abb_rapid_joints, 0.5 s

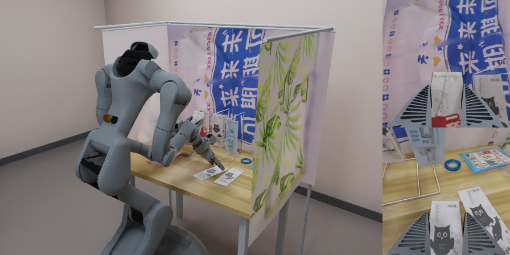R joints -69 8 -18 -122 21 -60 -46, 458 -114 30, 61 -13 -78, -19 -98 1, 80. L joints 59 11 30 -75 7 -41 40, 568 138 233, 96 8 28, 8 -100 0, 71. Camera -992 -1146 915, 72 61 -34, 65 -76 0
T_ROB_R: MoveAbsJ [-69.4,8.2,-17.7,-121.7,21.4,-59.6,-46.0], vmax, fine, tool0;
T_ROB_R: g_MoveTo 80.0;
T_ROB_L: MoveAbsJ [59.1,10.5,29.9,-75.0,6.9,-41.2,40.2], vmax, fine, tool0;
T_ROB_L: g_MoveTo 71.4;

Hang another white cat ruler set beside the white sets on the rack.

T_ROB_R: MoveAbsJ [-68.8,8.2,-17.7,-120.6,21.4,-58.6,-45.5], vmax, fine, tool0;
T_ROB_R: g_MoveTo 79.1;
T_ROB_L: g_MoveTo 67.7;
